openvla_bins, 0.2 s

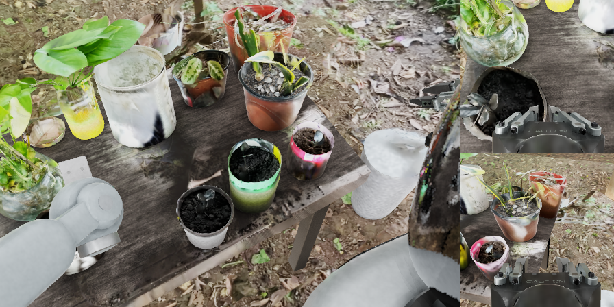R 402 -122 853, -52 -8 85, 75 -52 41, 48. L -280 145 842, -27 22 94, 89 -31 33, 17. Camera 863, 0 -60 -80

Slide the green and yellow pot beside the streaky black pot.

107 134 128 127 135 134 61 128 118 114 128 128 128 45
